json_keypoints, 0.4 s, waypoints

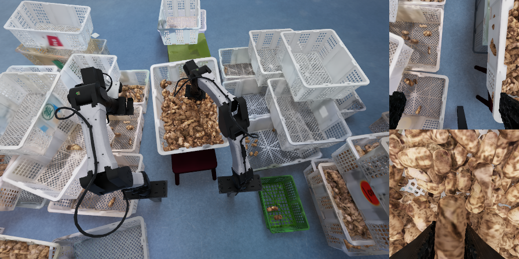R 435 -34 442, 26 12 -96, -11 -98 -15, 26. L 271 274 607, 44 0 -90, -1 -100 -1, 94. Camera -170 -18 1214, 47 -1 -88, -6 -100 -2
{"right": {"points": [403.8, -47.5, 556.5, 437.9, -10.8, 445.0, 432.7, -56.4, 438.1]}, "left": {"points": [219.2, 273.6, 714.8, 271.0, 216.8, 606.5, 272.0, 330.8, 607.2]}}

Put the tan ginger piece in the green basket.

{"right": {"points": [375.2, -65.5, 604.7, 407.3, -42.0, 491.0, 404.9, -61.7, 488.0]}, "left": {"points": [219.0, 273.6, 715.0, 270.8, 216.7, 606.7, 271.8, 330.7, 607.3]}}
